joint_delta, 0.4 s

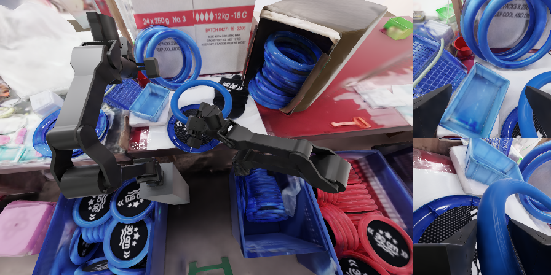R joints 47 46 14 6 3 -33, 206 16 118, 65 62 -44, 75 -43 50, 32. L joints 0 69 73 -45 -1 -1, 347 191 279, 76 1 -66, 1 -100 0, 86. Camera -151 -10 624, 47 -7 -88, -12 -99 1

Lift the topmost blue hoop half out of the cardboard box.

R500501500500500500493 L488534528468500498500
